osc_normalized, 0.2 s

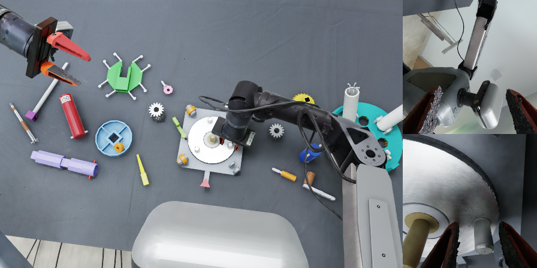R 403 -28 35, -24 6 -97, -31 -95 2, 33. L 417 271 426, -35 -91 -24, 52 -40 75, 56. Camera 159 23 1027, 26 3 -96, 10 -99 0

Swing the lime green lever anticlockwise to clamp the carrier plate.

[0.008, -0.001, 0.010, 0.000, -0.005, -0.002, 0.16, 0.000, 0.000, 0.000, 0.000, 0.000, 0.000, -0.38]
